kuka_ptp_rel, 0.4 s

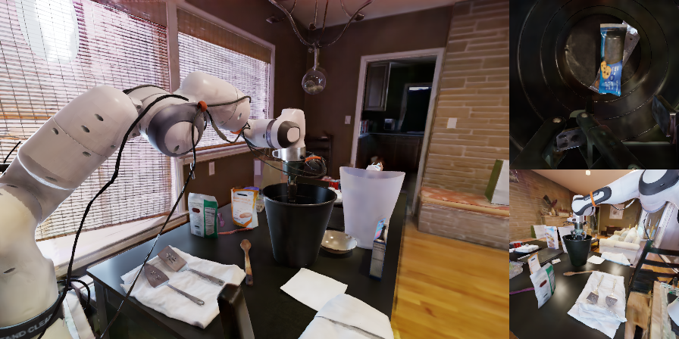R joints -25 46 30 -68 -23 111 -118, 757 -87 231, 5 -2 -100, -84 -55 -3, 61. Camera 19 -610 556, 69 69 -21, 71 -71 1

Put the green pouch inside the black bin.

PTP_REL {A1 1.86, A2 -6.35, A3 1.97, A4 -3.46, A5 1.75, A6 -3.22, A7 4.86}
GRIP(60.3)
